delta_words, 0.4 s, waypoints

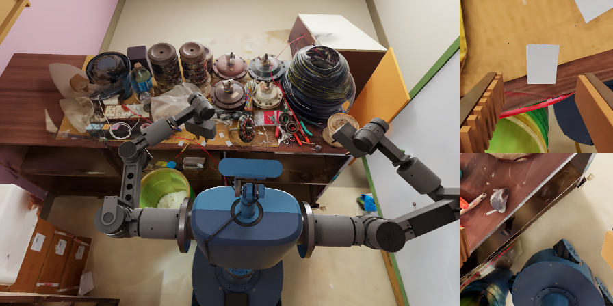R 472 988 558, 0 96 28, 71 20 -68, 68. L -128 1086 658, 1 100 0, 92 0 -38, 35. Camera 1131, 0 88 47, 100 0 0

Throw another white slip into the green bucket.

R right 0 L down 24 away 1 tipaway 0 close 1
